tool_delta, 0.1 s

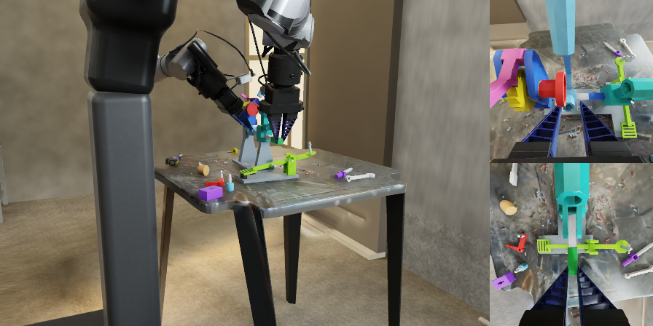R 95 205 1216, -9 96 25, 93 -1 36, 16. L 11 193 1386, 65 72 25, 36 0 -93, 35. Camera 325, 0 22 98, 100 0 0

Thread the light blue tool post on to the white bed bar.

R508500501500500500484 L500500500500500500501
